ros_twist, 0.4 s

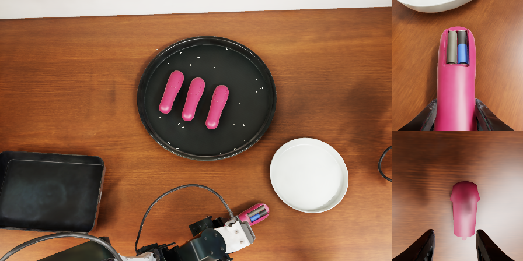R 240 -420 40, 2 1 -100, 5 -100 -1, 35. L 150 -16 29, 47 -60 -64, -87 -45 -21, 31. Camera 29 37 925, 37 3 -93, 0 -100 -3

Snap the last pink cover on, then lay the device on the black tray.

right_twist: {linear: {x: 0.000, y: -0.001, z: 0.000}, angular: {x: -0.01, y: -0.01, z: -0.01}}
right_gripper: {position: 0.036}
left_twist: {linear: {x: 0.000, y: -0.001, z: 0.001}, angular: {x: 0.00, y: 0.00, z: 0.00}}
left_gripper: {position: 0.018}
